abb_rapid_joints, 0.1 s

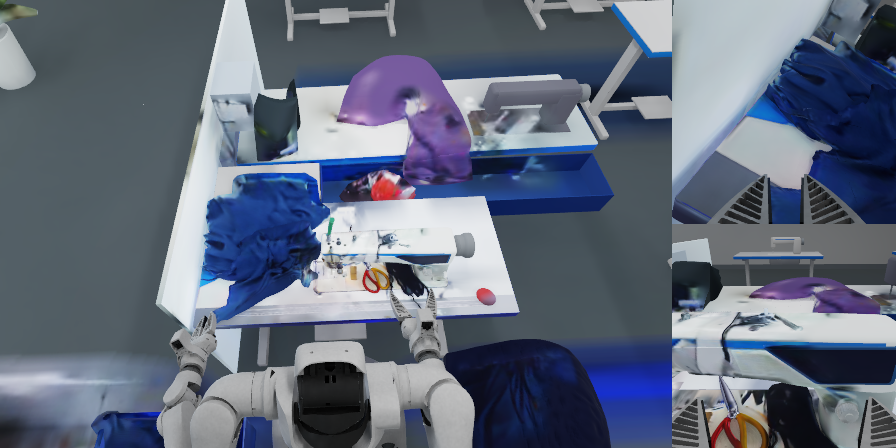R joints -129 1 9 -164 7 -17 4, 335 -256 230, 93 0 -37, 0 -100 0, 119. L joints 112 10 -35 -132 -57 23 -4, 339 434 84, 86 5 -50, 28 -88 39, 23. Camera -149 -23 1415, 54 0 -84, -4 -100 -2
T_ROB_R: MoveAbsJ [-129.1,1.4,8.7,-164.0,6.9,-16.6,4.4], vmax, fine, tool0;
T_ROB_R: g_MoveTo 118.6;
T_ROB_L: MoveAbsJ [111.7,10.3,-34.8,-132.2,-56.8,23.2,-4.4], vmax, fine, tool0;
T_ROB_L: g_MoveTo 23.1;

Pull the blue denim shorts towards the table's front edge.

T_ROB_L: MoveAbsJ [111.4,10.4,-34.2,-131.2,-55.7,22.4,-5.0], vmax, fine, tool0;
T_ROB_L: g_MoveTo 24.2;
